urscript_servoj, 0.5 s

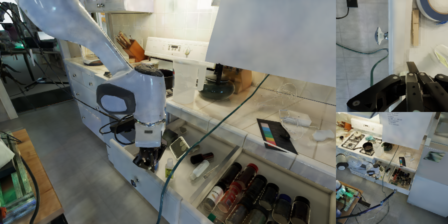R joints -41 29 -8 -118 8 147 34, 383 -444 120, 0 1 -100, 100 3 0, 0. Camera 128 -758 565, 64 60 -48, 70 -72 2
servoj([-0.7198, 0.5039, -0.1358, -2.0666, 0.1445, 2.5667, 0.6006])
rq_move(255)

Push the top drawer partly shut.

servoj([-0.7193, 0.5102, -0.1512, -2.0715, 0.1406, 2.5818, 0.6029])
